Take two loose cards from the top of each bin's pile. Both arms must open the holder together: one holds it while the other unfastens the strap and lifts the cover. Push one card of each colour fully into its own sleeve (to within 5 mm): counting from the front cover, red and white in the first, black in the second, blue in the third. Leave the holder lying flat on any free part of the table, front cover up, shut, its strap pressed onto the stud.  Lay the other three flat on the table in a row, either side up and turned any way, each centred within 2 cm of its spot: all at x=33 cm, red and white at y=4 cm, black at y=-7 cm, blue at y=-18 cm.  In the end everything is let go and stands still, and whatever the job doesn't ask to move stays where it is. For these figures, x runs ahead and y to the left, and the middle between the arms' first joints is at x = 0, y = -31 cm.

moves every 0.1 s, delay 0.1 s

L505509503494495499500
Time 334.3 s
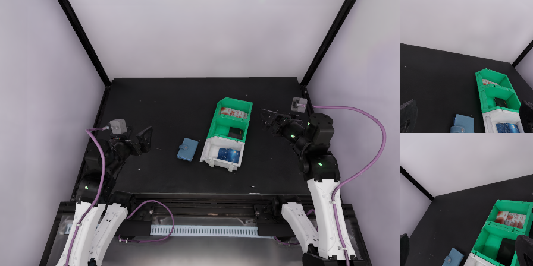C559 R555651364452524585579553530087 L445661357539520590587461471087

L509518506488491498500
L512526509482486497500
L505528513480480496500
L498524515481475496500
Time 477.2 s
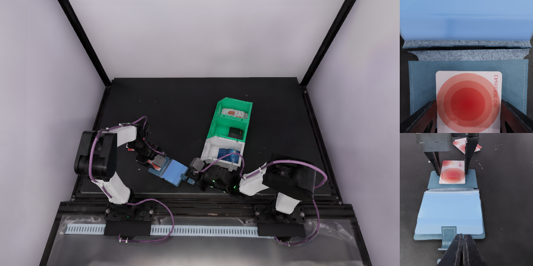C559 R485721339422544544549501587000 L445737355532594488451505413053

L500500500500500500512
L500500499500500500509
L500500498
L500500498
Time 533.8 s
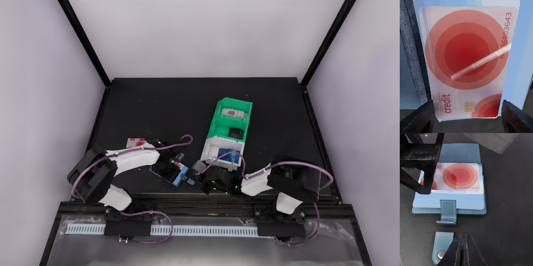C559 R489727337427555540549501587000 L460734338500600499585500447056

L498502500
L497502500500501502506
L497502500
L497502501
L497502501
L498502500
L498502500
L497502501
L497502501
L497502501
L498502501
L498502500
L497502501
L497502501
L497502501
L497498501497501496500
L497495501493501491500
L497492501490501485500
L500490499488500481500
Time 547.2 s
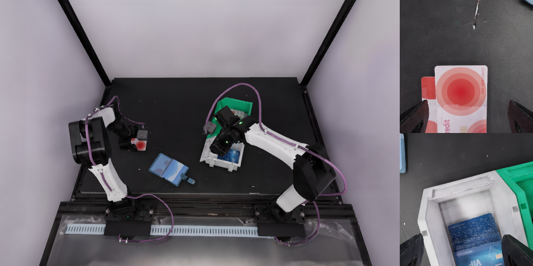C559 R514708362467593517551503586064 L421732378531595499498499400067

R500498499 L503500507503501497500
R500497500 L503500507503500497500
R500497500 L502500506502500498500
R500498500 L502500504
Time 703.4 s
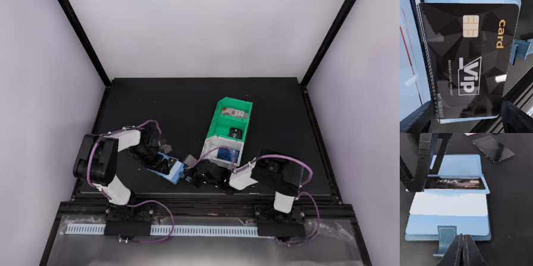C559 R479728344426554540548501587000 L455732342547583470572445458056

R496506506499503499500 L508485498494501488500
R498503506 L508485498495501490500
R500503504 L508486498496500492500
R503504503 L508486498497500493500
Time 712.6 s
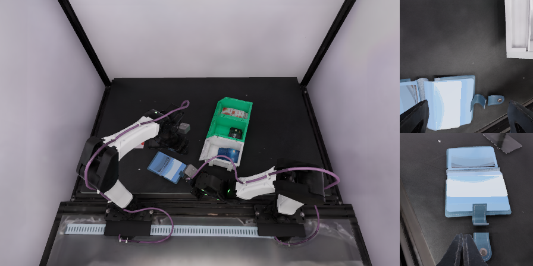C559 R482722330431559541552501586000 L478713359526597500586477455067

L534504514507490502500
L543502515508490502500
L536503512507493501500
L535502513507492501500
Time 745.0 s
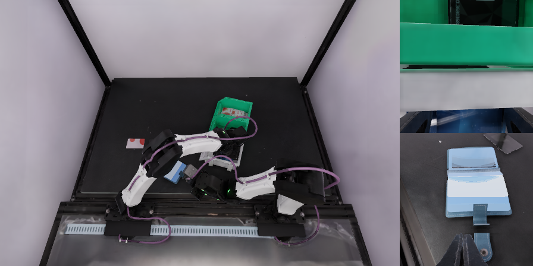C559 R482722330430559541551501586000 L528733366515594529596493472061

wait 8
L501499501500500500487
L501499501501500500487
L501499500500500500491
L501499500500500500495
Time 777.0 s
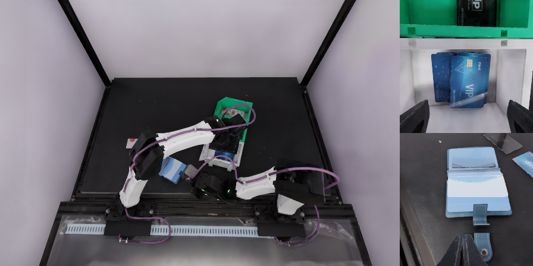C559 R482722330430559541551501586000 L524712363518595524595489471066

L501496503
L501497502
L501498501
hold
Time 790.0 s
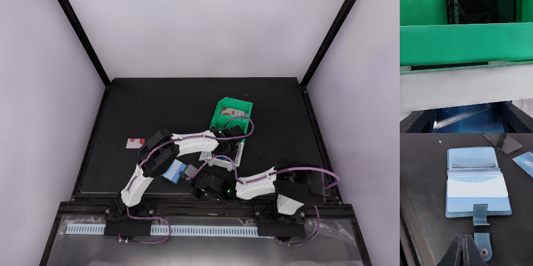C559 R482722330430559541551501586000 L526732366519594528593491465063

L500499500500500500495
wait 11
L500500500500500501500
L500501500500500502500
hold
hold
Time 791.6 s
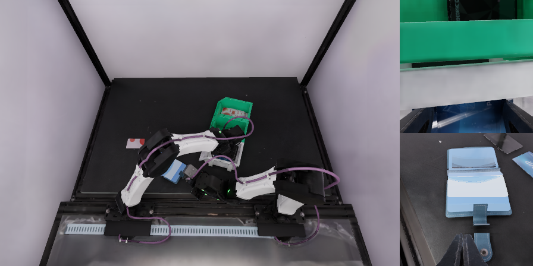C559 R482722330430559541551501586000 L526732366519594527593492465058

hold
L502501501
L501503500
L500504500
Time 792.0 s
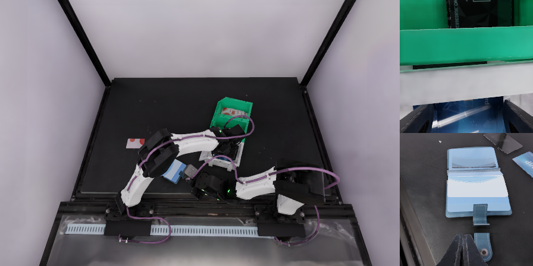C559 R482722330430559541551501586000 L527731366519594528593491465058

L498506499
L498506500
L499506500
L499506500
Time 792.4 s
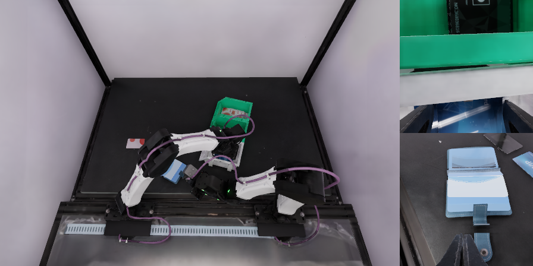C559 R482722330430559541551501586000 L527731367519594528593492465058

L499506499
L499505499
L500503499
hold
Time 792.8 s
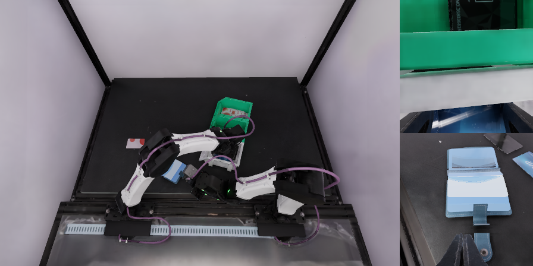C559 R482722330430559541551501586000 L526732366518594528593493465058

hold
hold
L500500500500500500504
hold
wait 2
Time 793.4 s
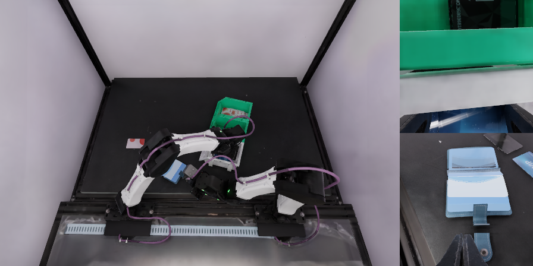C559 R482722330430559541551501586000 L526732366518594528593493465062

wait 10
L500501500
hold
hold
hold
hold
hold
L500501500500500500488
L500501500500500500488
L500500500500500500492
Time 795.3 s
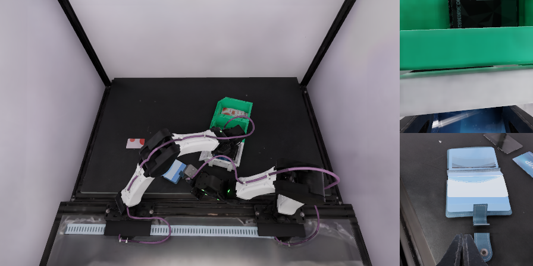C559 R482722330430559541551501586000 L526732366517594528593493465053

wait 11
L500496500
L500491501
L500486501
L500482501
L500478500
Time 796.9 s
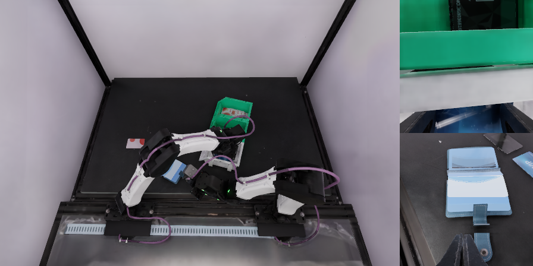C559 R482722330430559541551501586000 L527731367517595528593493465053

L499475500
L499472500
L499468500
L499465500
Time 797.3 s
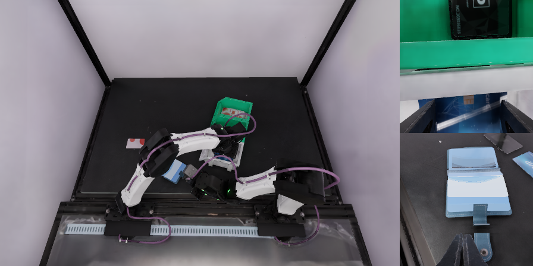C559 R482722330430559541551501586000 L527728367516595527594494465053

L498462499
L498459500
L498457499502500497500
L498455499502500497500
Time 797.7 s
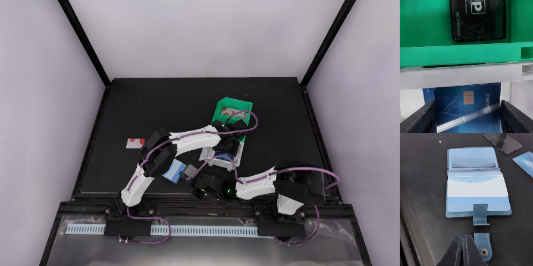C559 R482722330430559541551501586000 L527723367515595526594495465053

L497453499502500497500
L498459500502500497500
L497466499502500497500
L496474498502500497500
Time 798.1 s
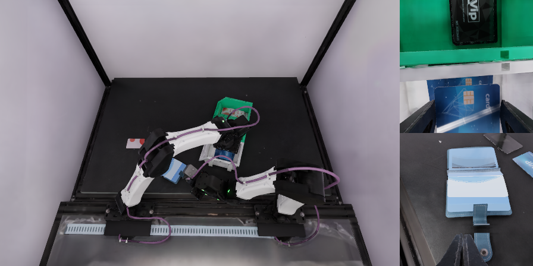C559 R482722330430559541551501586000 L527717367515595527594495465053

L496477498502500497500
L497477499502500497500
L498477499502500497500
L498479499502500497500
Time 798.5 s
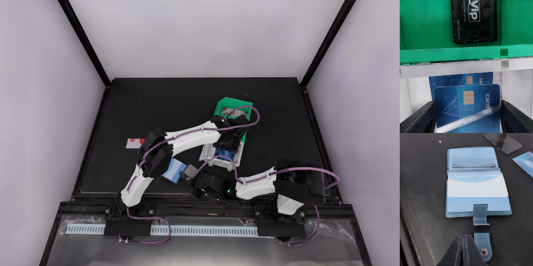C559 R482722330430559541551501586000 L526715367515595527594495465053

L499486500
L500494500
L500503500
L500506500
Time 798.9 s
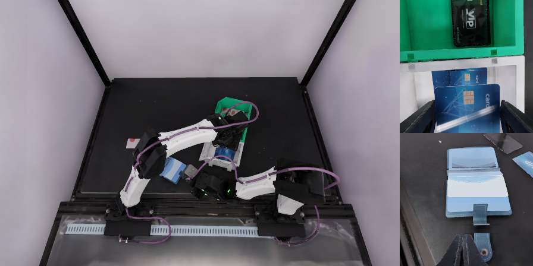C559 R482722330430559541551501586000 L526710367518594529593492465053

L500506500
L500506500
L500506500
L501506500
L500505500
L500505500
L500505500
L500505500
L500505500
L501505500
L500504500
L500502500
hold
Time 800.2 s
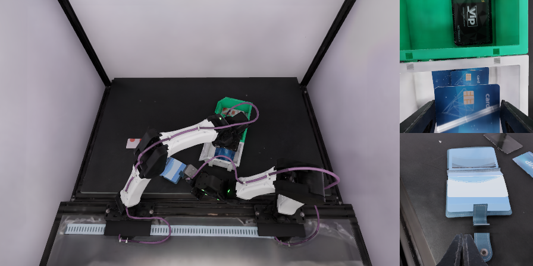C559 R482722330430559541551501586000 L526711367517594528593493465053

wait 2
L488497498501508500500
L476496496501517500500
L465493494501524500500
L463478497502528496500
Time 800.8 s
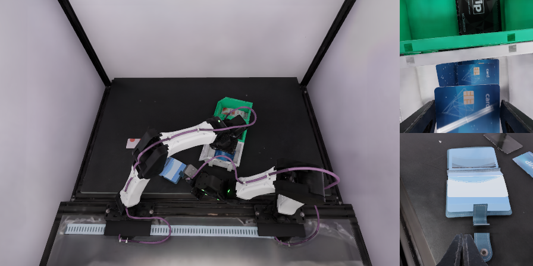C559 R482722330430559541551501586000 L519717364513596523590499456053

L468468500504530492500
L471470498504532491500
L470478495503533493500
L470486493502533495500
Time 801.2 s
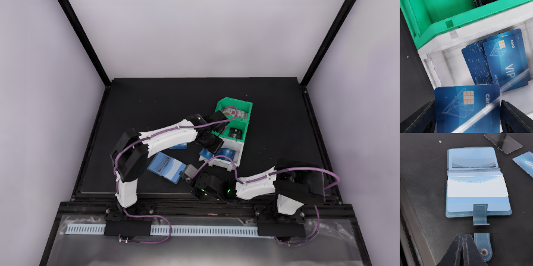C559 R482722330430559541551501586000 L507711364522595521576497435053

L468491492502534495500
L468492491502534495500
L468494490502534495500
L469496490502535494500
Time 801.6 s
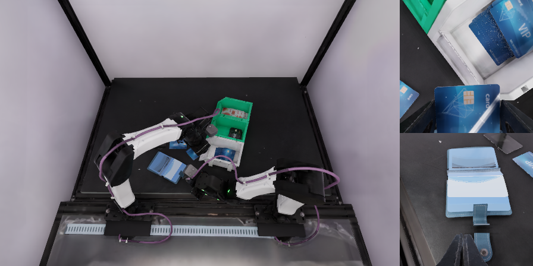C559 R482722330430559541551501586000 L494712363526596513555497417053

L468500488502535494500
L467503487501535495500
L467503487501535495500
L467503486501535495500
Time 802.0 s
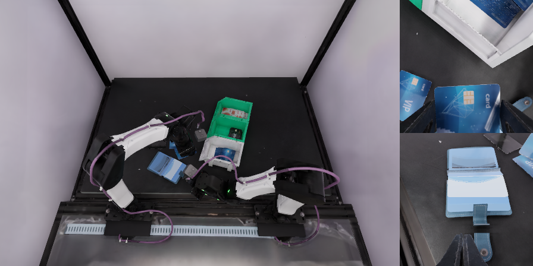C559 R482722330430559541551501586000 L483715362529596506530497405053

L465504484500535495500
L464505482500535495500
L464505481500536495500
L465505480499536495500
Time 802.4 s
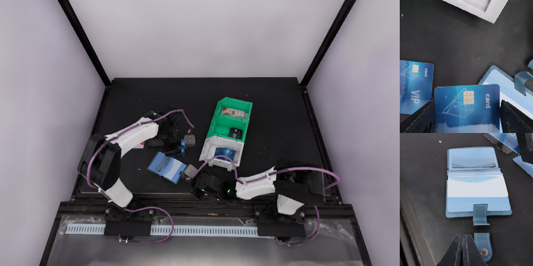C559 R482722330430559541551501586000 L471719362529596499502498400053

L465505479499536495500
L465506479499535495500
L464508478498535495500
L466509478497534496500
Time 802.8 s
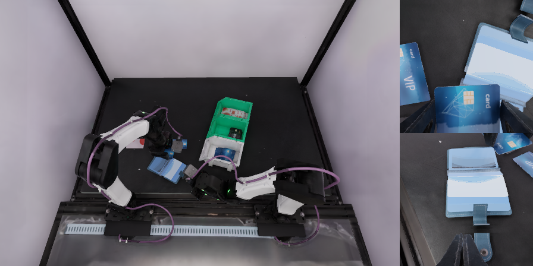C559 R482722330430559541551501586000 L459722360528596492472500404053

L477506480496526496500
L485512480495520496500
L490517481495515497500
L491519482494510498500
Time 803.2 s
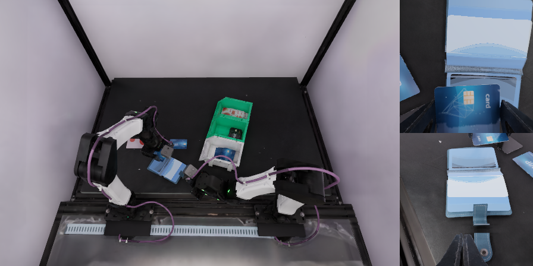C559 R482722330430559541551501586000 L452725357527595486452500412053

L494518488496506498500
L497515492497504498500
L499513494498502498500
L500512494497501498500
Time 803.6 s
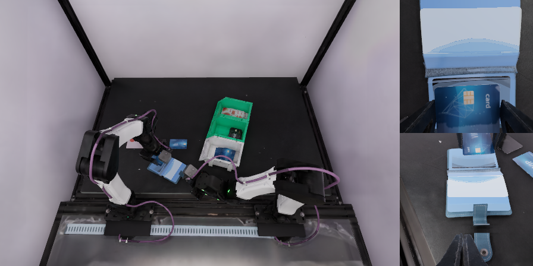C559 R482722330430559541551501586000 L451730356526595483448499415053

L500509493497500498500
L500509493497500498500
L499509492496500498500
L499509492496500498500
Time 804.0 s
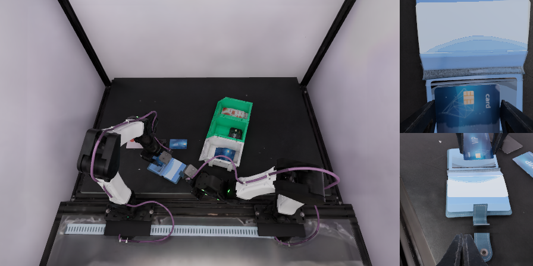C559 R482722330430559541551501586000 L451732356526595484447500415053

L499507491496500498500
L499504491496499498500
L499502491496499498500
L499501492496499498500
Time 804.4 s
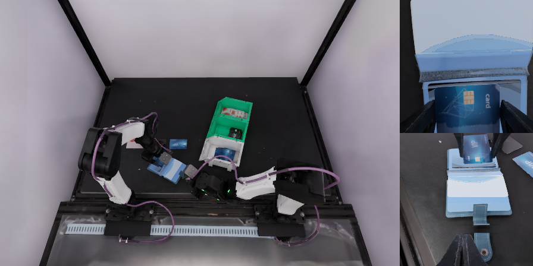C559 R482722330430559541551501586000 L451734357526595484447500415053

L499501491496499498500
L499501491496499498500
L500501491496500498500
L501500493497500498500
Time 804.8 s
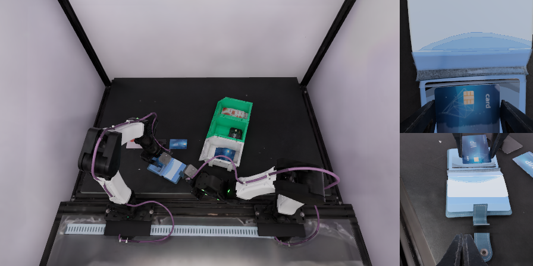C559 R482722330430559541551501586000 L450734356526595483448499415053

L503499494497500498500
L502499495497500498500
L502499496
L501499497
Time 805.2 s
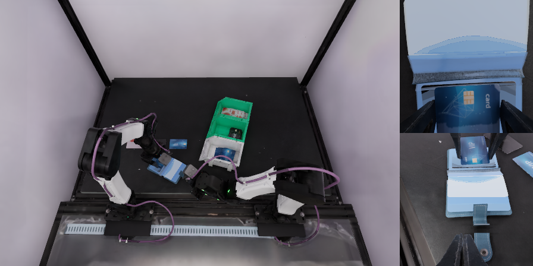C559 R482722330430559541551501586000 L451734355527594481447498415053

hold
hold
hold
hold
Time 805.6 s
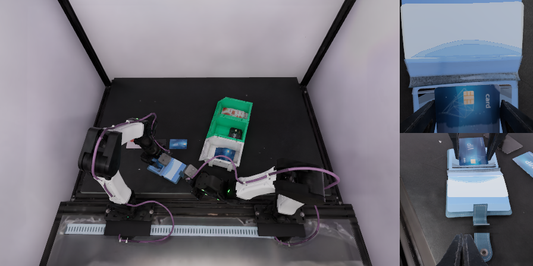C559 R482722330430559541551501586000 L451734354528594480447497415053

hold
L500501501
L500503501
L500503501
L500503501
L500502501
L500502502
L500502502
L500502502
L500501502
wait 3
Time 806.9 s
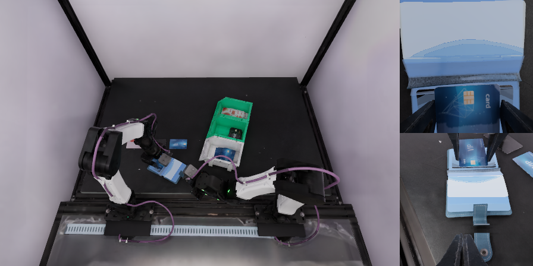C559 R482722330430559541551501586000 L451735354528594480447498415053

hold
L500501500
hold
hold
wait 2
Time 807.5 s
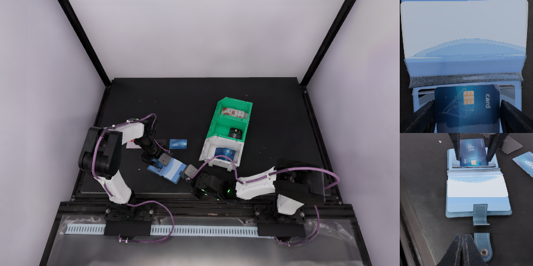C559 R482722330430559541551501586000 L451735354528594481447498415053

hold
L500502500
L500502500
L500502500
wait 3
L499501500500500501514
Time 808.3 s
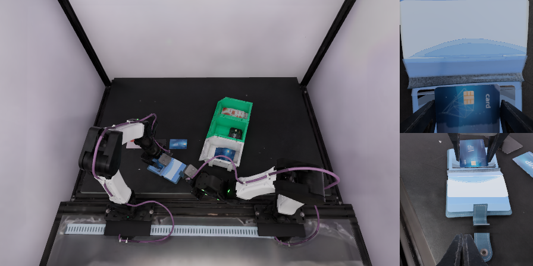C559 R482722330430559541551501586000 L451735354528594481447498415053

L500500500500500501514
L500500500500500501510
hold
hold
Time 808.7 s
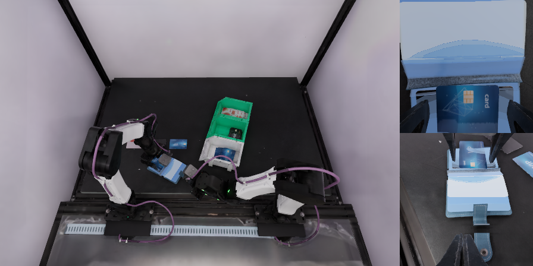C559 R482722330430559541551501586000 L451735354528594480447498415066

hold
L499496501
L499492501
L494488504503499503500
L489483507504500506500
L483480511507500510500
L480477514509500512500
L480477515510500511500
L484480511508499508500
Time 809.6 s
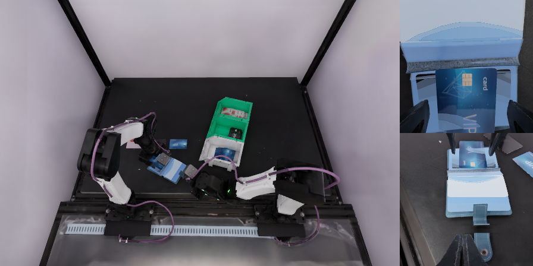C559 R482722330430559541551501586000 L447733357519597486446498416066

L485482510507499507500
L486484509506499507500
L487483509506499506500
L488482510506499506500
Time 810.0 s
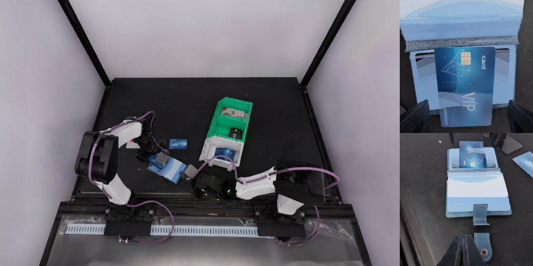C559 R482722330430559541551501586000 L443732358512599490446498416066

L488482511507499505500
L488482511507498505500
L489483510506498505500
L492484508505499503500
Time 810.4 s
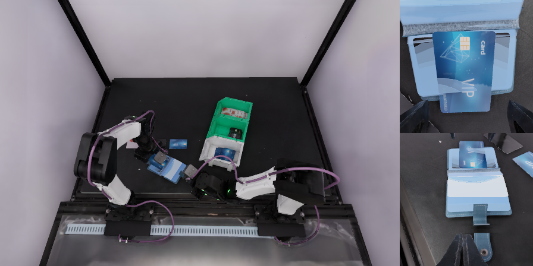C559 R482722330430559541551501586000 L441730359507600493446498416066

L494485507504499502500
L496486506504499501500
L496486506504499501500
L497486506504499500500
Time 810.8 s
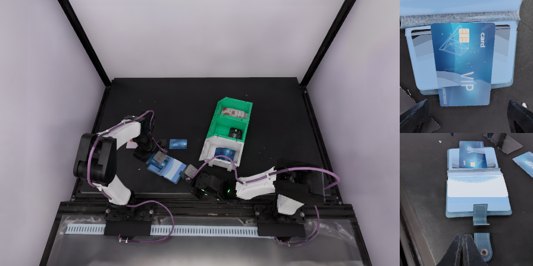C559 R482722330430559541551501586000 L440730360505600494446498416066

L497486506504499500500
L498487505503499500500
L499492503
L499497500
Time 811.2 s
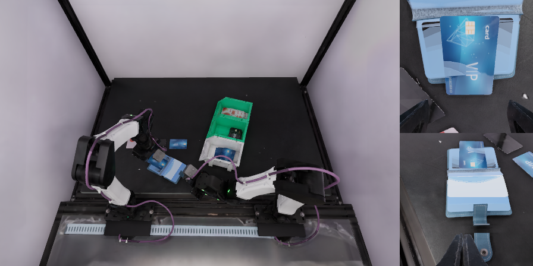C559 R482722330430559541551501586000 L440726362506600498447501415066

L499501498
L500502499
hold
hold
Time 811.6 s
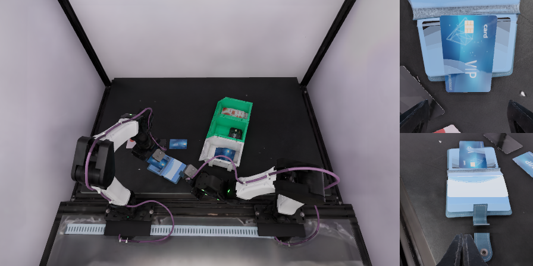C559 R482722330430559541551501586000 L439726361505600497447500415066

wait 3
L500508500
L499515500
L499521501
L498524499
L498523498
L498519498
